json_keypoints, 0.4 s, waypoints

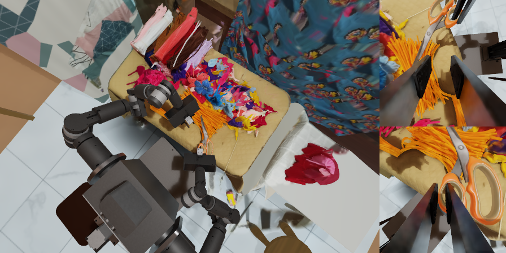R 332 -21 128, 41 42 -81, 68 -73 -4, 10. L 387 108 199, -2 -44 -90, -100 9 -2, 26. Camera 279 -21 1152, 10 12 -99, 73 -69 -1
{"right": {"points": [283.4, -71.5, 225.7, 322.1, -10.4, 128.7, 342.1, -32.1, 127.6]}, "left": {"points": [389.9, 160.6, 306.8, 364.4, 109.8, 198.7, 410.2, 105.7, 199.5]}}

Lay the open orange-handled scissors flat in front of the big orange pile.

{"right": {"points": [278.6, -56.2, 220.3, 314.6, 5.4, 123.3, 329.5, -7.9, 122.4]}, "left": {"points": [392.9, 145.3, 286.8, 362.1, 94.5, 180.0, 407.4, 87.2, 180.3]}}
